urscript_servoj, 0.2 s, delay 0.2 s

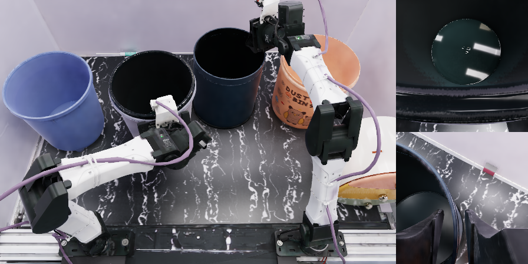R joints 10 122 116 -23 -20 -9, 583 -155 248, 76 47 -45, 52 -86 -1, 26. L joints -57 86 65 -46 -59 -61, 274 114 180, 84 29 -46, 31 -95 -2, 87. Camera -182 14 958, 51 0 -86, 1 -100 0
servoj([0.1683, 2.1229, 2.0225, -0.4072, -0.3489, -0.1502]) # right
rq_move(181) # right
servoj([-0.9971, 1.5013, 1.1313, -0.8009, -1.0272, -1.0588]) # left
rq_move(1) # left

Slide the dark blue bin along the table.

servoj([0.1629, 2.1058, 1.9887, -0.3805, -0.3544, -0.1551]) # right
rq_move(255) # right
servoj([-0.8254, 1.5429, 1.1565, -0.5774, -0.9580, -0.8283]) # left
